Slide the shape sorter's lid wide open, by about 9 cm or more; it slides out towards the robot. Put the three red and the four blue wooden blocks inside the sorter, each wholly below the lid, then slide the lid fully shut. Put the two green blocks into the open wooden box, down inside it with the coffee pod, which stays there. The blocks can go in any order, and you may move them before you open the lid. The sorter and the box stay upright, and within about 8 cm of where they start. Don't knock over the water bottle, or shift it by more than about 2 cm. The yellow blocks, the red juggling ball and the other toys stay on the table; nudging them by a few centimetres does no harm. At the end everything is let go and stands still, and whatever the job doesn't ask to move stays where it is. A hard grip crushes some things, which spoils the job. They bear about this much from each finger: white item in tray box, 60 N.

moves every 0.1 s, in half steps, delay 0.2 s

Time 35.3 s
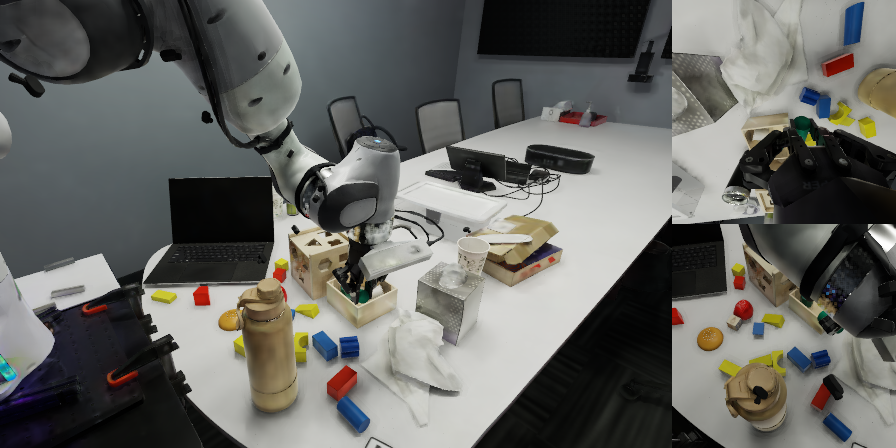C526 R514625416496599513413503451029e444488350

R529526581483486494490
R531544551490494499490
R529548520
R524546503
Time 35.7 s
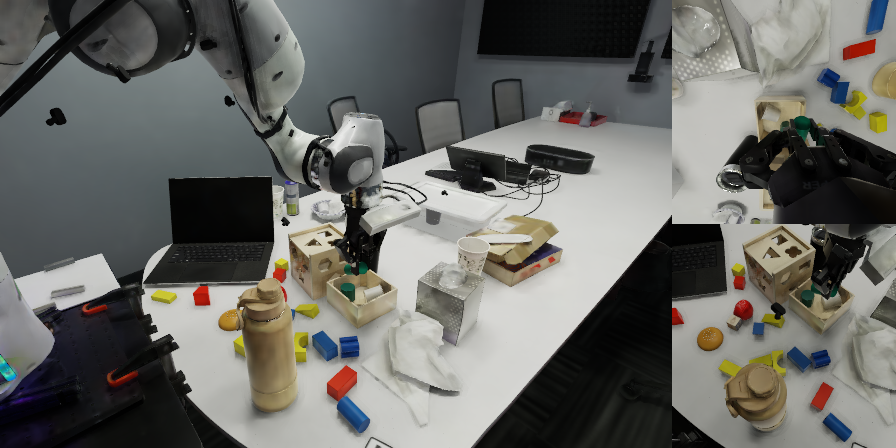C526 R515621435501600502420502440029e444489366

R518540499
R512530502
R509526505
R507524505
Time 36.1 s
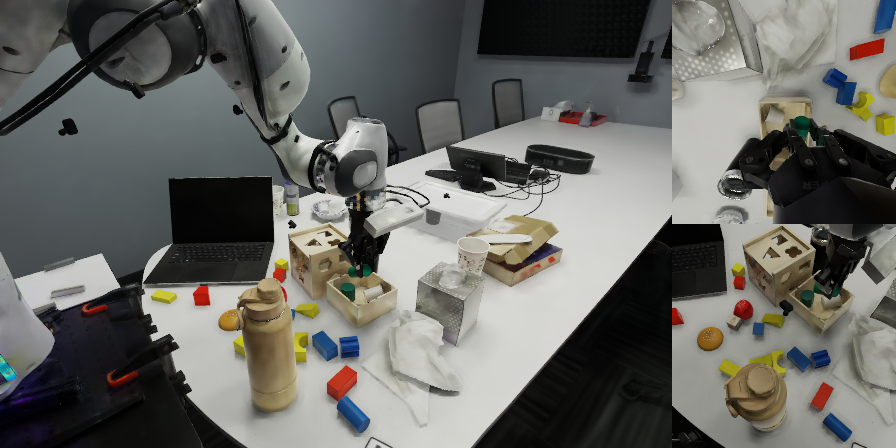C526 R517624436501600501420501441029e446492368

R505522505
R503518507
R503510505
hold
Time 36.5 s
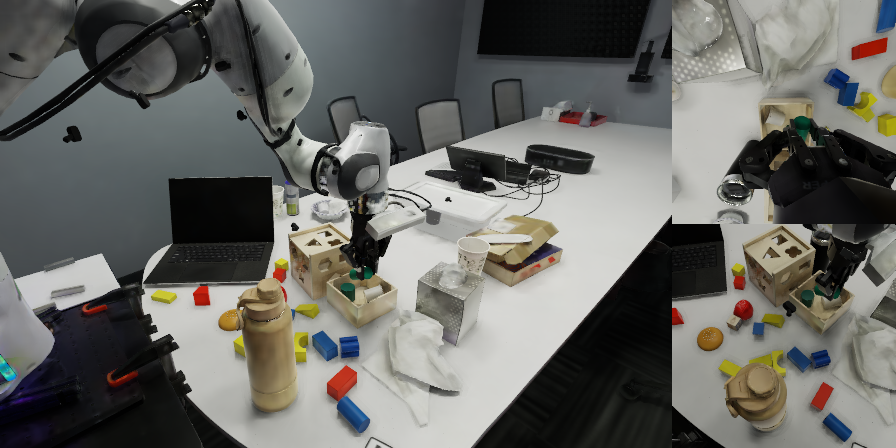C526 R518627436500600501419500441029e447494368

hold
R501494496
R499496496
R497496495
